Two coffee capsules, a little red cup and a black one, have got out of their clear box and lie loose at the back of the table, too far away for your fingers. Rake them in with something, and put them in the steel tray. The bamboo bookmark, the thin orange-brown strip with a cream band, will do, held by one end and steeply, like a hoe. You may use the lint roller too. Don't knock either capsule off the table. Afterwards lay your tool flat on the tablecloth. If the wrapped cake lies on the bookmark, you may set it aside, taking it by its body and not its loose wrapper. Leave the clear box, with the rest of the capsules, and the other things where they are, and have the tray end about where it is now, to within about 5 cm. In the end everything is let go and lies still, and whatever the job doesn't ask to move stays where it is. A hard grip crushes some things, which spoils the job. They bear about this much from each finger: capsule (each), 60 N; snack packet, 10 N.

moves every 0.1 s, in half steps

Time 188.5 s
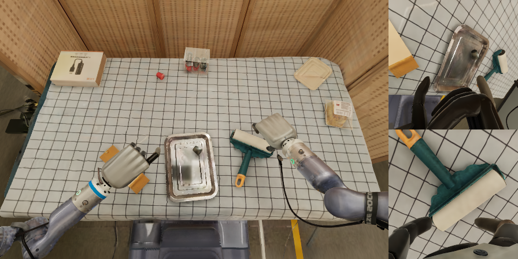C566 R560651308498600500456499590053e603554247 L465645288549587512576451543081e389579239

R617474503500512497506 L619522487513540524500
R620474503500514497507 L620520486512540522495
R615472503500514497506 L619520484510540524500
R605476502501512496506 L617520486512540525500
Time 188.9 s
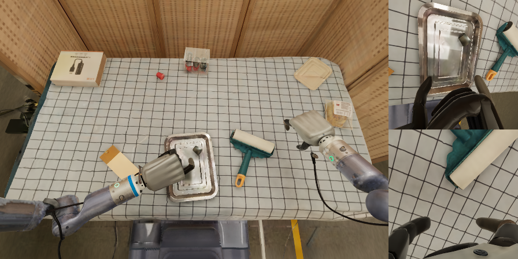C566 R584646309499600500465500594057e609545237 L489650286535593508592464514074e398580252

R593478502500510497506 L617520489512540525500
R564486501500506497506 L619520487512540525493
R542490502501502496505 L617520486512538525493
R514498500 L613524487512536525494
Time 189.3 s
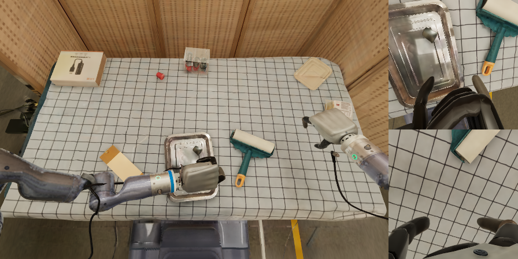C566 R595643309500600500469499595059e610542233 L512654283519598509597482486066e414579265

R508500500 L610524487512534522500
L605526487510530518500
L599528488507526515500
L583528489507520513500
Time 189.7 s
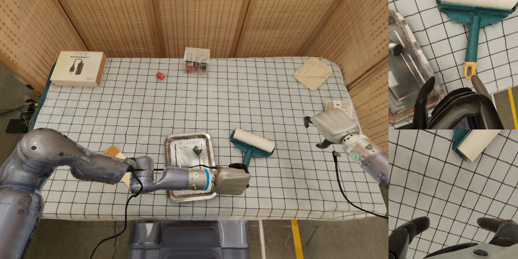C566 R596643309500600501469500595059e610542233 L531660282510599512594495468063e432578273

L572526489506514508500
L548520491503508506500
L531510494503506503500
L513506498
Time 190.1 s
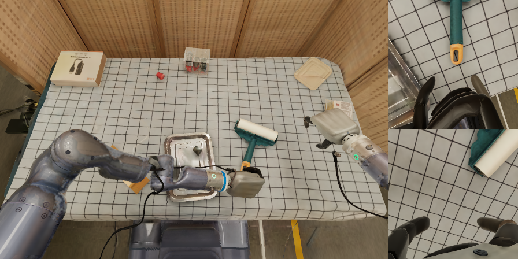C566 R596643309500600500469500595059e610542233 L542664280506599514592500461063e445579273

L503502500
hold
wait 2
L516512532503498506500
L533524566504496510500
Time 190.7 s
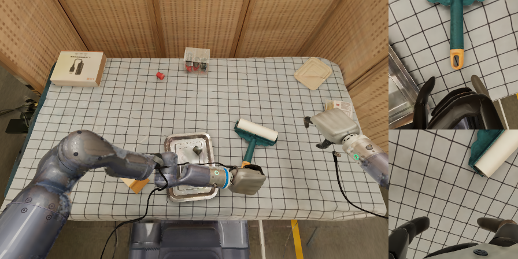C566 R596643309500600500469500595059e610542233 L543666285503599514593502463063e449579273

L533532558506500508500
L524540532506502506500
L513546510504502504495
L507544499501502501495
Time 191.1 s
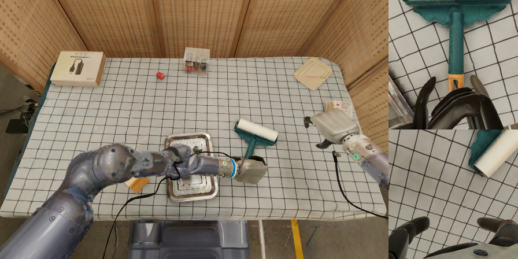C566 R596643309500600500469500595059e610542233 L547674292499599516593507464059e460582269

L503532494500502500495
L501518496
L500508497500500500492
L499504499500500500492
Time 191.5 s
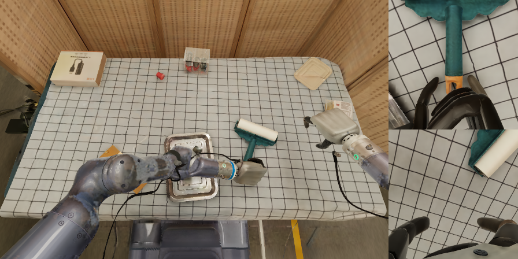C566 R596643309500600500469500595059e610542233 L548677292499599517593507463050e462586266

L499502499500500500492
L499502499500500500492
L499502499500500500492
L499500499500500500492
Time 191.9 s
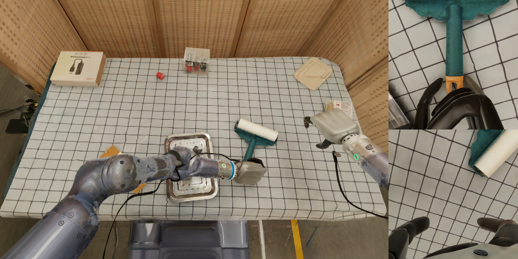C566 R596643309500600500469500595059e610542233 L548677292499599517593507463033e462586266

L500500500500500500492
L500500500500500500492
L501500501500500500492
L500500500500500500495
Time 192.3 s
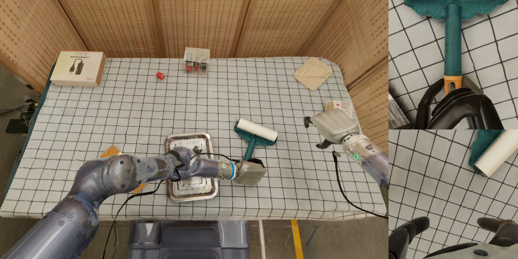C566 R596643309500600500469500595059e610542233 L548677292499599517593507463028e462586266

L500500500500500500495
L500500500500500500506
hold
hold
hold
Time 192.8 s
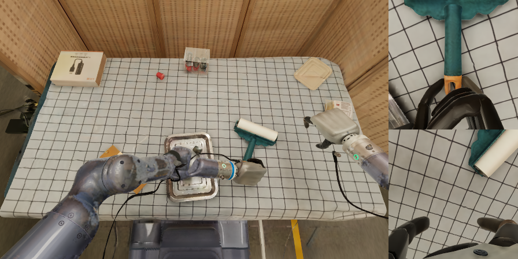C566 R596643309500600500469500595059e610542233 L548677292499599517593507463028e462585267

L500466506506504497500
L500434508510508493500
L505412524510506490500
L506410531513504490500
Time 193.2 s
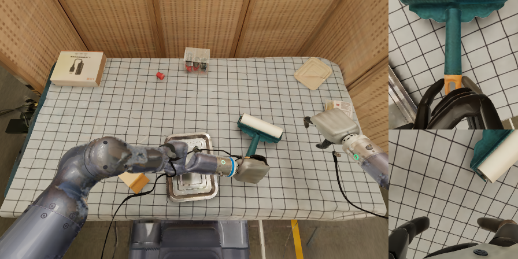C566 R596643309500600500469500595059e610542233 L548667293504598522591506459028e458579271

L512404539514504489500
L515404545513502487500
L505400549513496490500
L495400545508492491500
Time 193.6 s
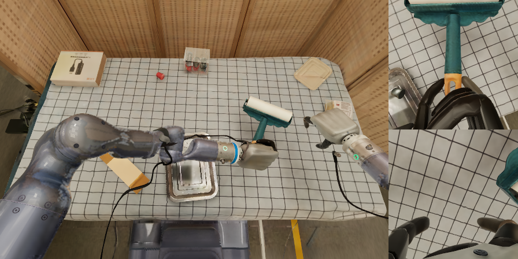C566 R596643309500600500469500595059e610542233 L549646302511594531591503459028e451567276

L470410554506482494500
L448420559506474497500
L427448563499470499500
L417466570499468499500
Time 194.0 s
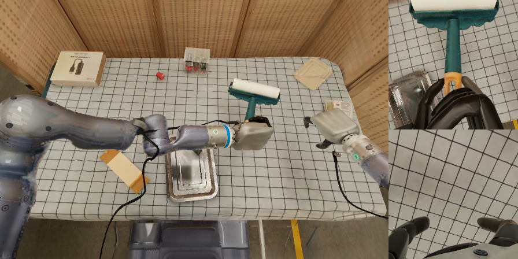C566 R596643309500600500469500595059e610542233 L538632314507593537597503475028e437561277

L408484577500466500500
L405496578497464497500
L402500580500466500500
L402498580500466497500
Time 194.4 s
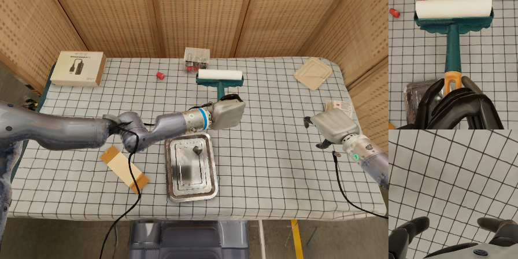C566 R596643309500600500469500595059e610542233 L518631330498593538600503499028e426561276

L402498580501466499500
L399500583503466500500
L412498576503470500500
L420496567503474500500
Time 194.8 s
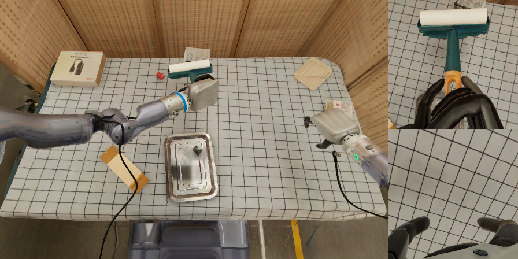C566 R596643309500600500469500595059e610542233 L499631345489592537598503521028e421560274

L447496546503482500500
L465496530503488500500
L487496513
L496496507
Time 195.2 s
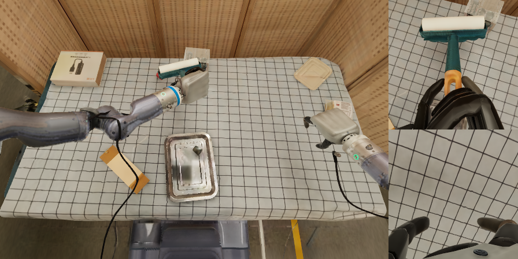C566 R596643309500600500469500595060e610542233 L493631350487592537596503528028e420560274

L499496504
L499496504
L499496504
L499496504
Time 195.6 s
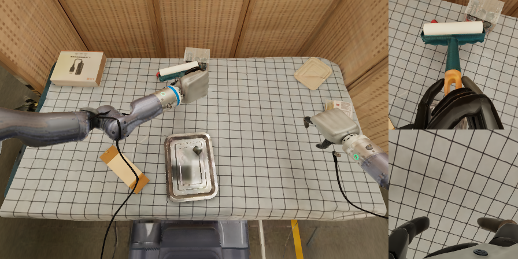C566 R596643309500600500469500595060e610542233 L493631350487592537596503528028e420560274

hold
hold
hold
hold
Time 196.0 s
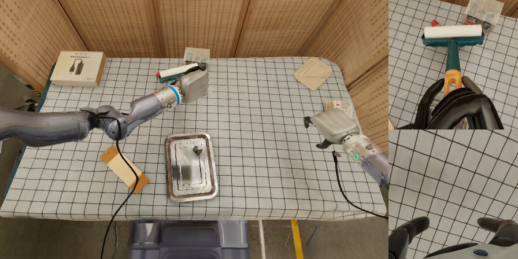C566 R596643309500600500469500595060e610542233 L493631351486592537596503528028e420560274

hold
hold
hold
hold
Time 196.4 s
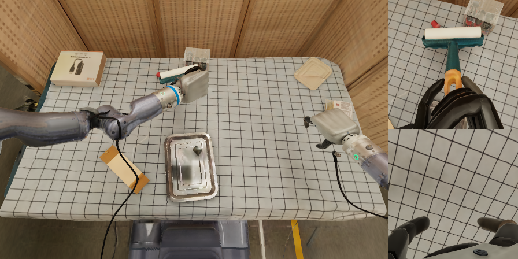C566 R596643309500600500469500595060e610542233 L493631351487592537596503528028e420560274

hold
hold
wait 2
L461508532499486499490
L420516565497472497490
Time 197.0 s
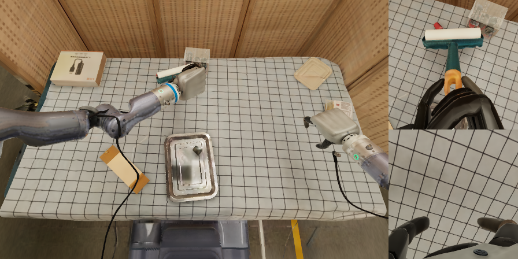C566 R596643309500600500469500595060e610542233 L491631353486592537595502531028e420560274

L399520578496464496490
L406522573496464496490
L415526567496468496490
L423532565494472497490
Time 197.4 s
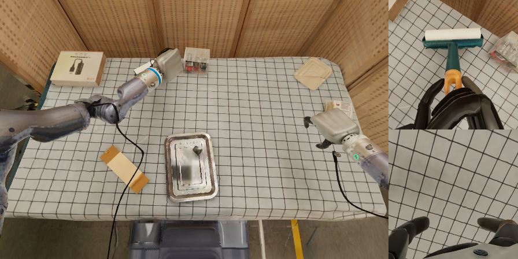C566 R596643309500600500469500595060e610542233 L468636371480593529582500557028e423566274

L445544547497484500490
L466552532499492501490
L487560510
L500560500
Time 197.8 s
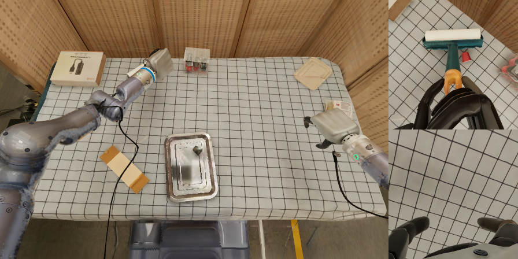C566 R596643309500600500469500595060e610542233 L460646377478594526577500563028e428575273

L518540484500506503490
L528520471499508501490
L532506459494510494490
L531500452494514494490
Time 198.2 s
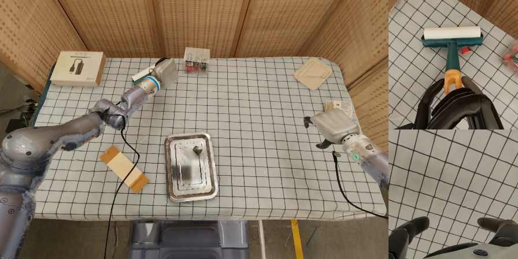C566 R596643309500600500469500595060e610542233 L465649373478594528581501558028e428577272

L526500439496526496490
L522500426496538496490
L515504416499546501490
L513504415501548504490
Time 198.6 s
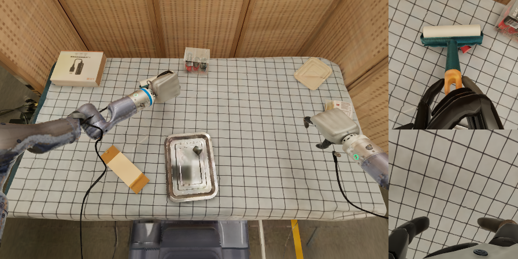C566 R596643309500600500469500595060e610542233 L470649356490595530594500533028e418570271

L506502414501548504490
L499502412501546501490
L489502414500546500490
L483504417499546501490
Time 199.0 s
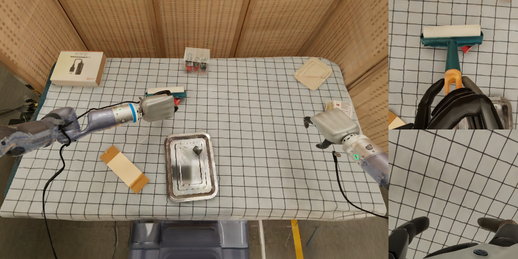C566 R596643309500600500469500595060e610542233 L470649339500595532600500500028e413567270

L481502425501540501490
L482502427500536500490
L484496442499526501490
L488490458499518501490
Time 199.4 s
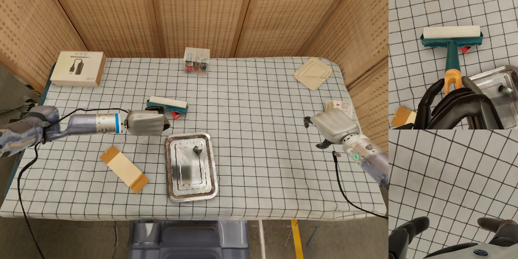C566 R596643309500600500469500595060e610542233 L467649327506595532598501479028e411568268

L481460490500498500490
L472438514499482499490
L449450523499472499490
L435476515500468500490
